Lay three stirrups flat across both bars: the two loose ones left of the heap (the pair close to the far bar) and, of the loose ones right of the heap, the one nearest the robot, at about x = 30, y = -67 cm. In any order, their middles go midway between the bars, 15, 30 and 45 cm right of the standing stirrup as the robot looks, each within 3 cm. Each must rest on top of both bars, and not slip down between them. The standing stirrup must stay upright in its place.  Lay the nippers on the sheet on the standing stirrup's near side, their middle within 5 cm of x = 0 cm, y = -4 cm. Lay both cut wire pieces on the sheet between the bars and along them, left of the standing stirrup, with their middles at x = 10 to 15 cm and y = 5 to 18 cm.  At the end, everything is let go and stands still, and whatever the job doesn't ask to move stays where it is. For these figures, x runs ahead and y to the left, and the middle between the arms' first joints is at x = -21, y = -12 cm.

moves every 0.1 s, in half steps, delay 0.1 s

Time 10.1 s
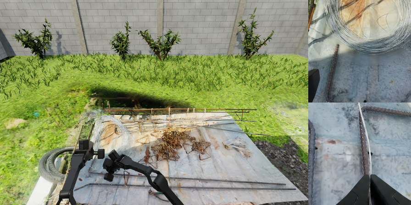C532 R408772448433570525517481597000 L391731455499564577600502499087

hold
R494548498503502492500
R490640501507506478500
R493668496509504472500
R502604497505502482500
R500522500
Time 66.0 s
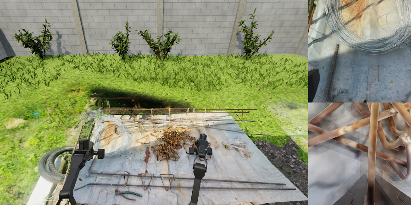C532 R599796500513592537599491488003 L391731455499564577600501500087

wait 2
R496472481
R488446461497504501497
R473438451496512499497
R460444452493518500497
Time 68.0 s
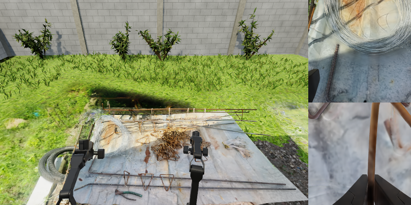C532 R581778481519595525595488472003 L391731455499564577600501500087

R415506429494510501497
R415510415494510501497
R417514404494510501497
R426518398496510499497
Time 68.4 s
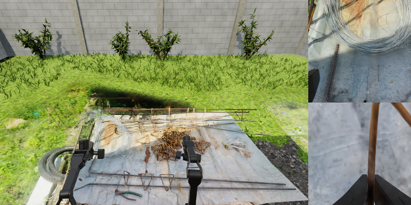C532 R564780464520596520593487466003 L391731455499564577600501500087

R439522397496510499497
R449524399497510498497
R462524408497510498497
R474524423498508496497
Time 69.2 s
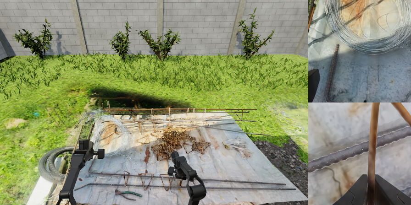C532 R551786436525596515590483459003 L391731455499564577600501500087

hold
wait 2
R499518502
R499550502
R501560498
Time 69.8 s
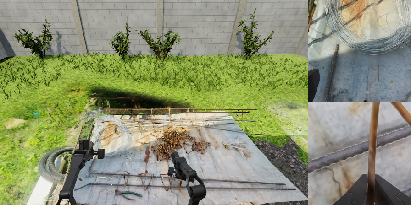C532 R551792436525596516590483459003 L391731455499564577600501500087

R501536498
R500510500
hold
hold
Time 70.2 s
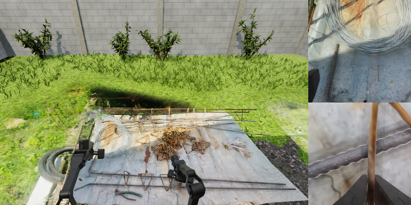C532 R552794436525595516590483459003 L391731455499564577600501500087

hold
R501500498498500499514
R501500498498500499508
R495482497500500500506
R490464493502500501494
R491472496502500501505
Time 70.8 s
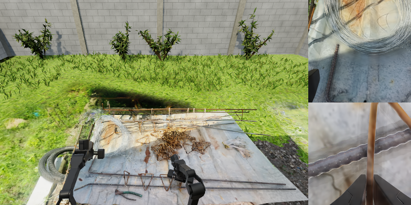C532 R551791435525595516590483459012 L391731455499564577600501500087

R498490496
hold
hold
hold
R498460499500500500525
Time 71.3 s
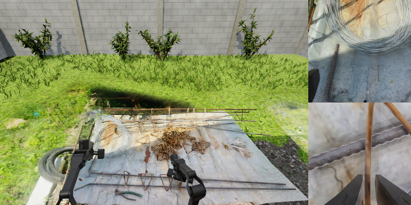C532 R550790435525595516590483459010 L391731455499564577600501500087

R496424495500500500525
R496404495500500500513
R496406495
R497404498
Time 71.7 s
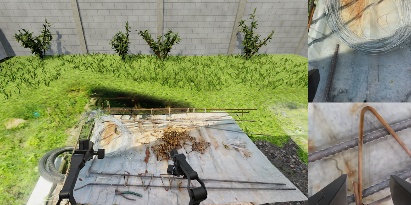C532 R550773435525596516590483459035 L391731455499564577600501500087

R496404495
R498442496
R498480499
hold
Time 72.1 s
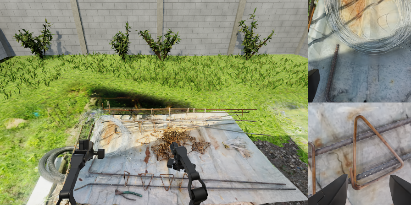C532 R549761434525596516590483459035 L391731455499564577600501500087

hold
hold
hold
hold
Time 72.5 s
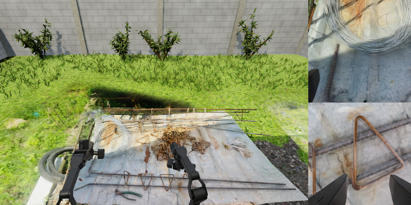C532 R549761434525596516590483459035 L391731455499564577600501500087

hold
hold
hold
hold
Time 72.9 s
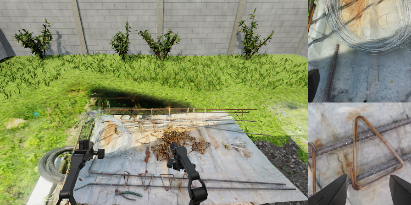C532 R549761434525596516590483459035 L391731455499564577600501500087

hold
hold
hold
hold
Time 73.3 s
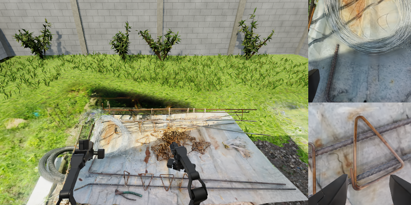C532 R549761434525596516590483459035 L391731455499564577600501500087

done
